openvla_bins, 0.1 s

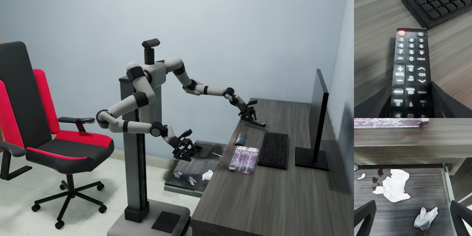R 78 196 1617, 78 61 -11, -37 31 -87, 89. L 502 21 2053, 49 80 -36, -77 20 -60, 42. Base. Camera 877, 0 -94 -34

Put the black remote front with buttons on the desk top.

128 128 128 128 128 128 252 131 127 135 129 127 128 80 128 128 128
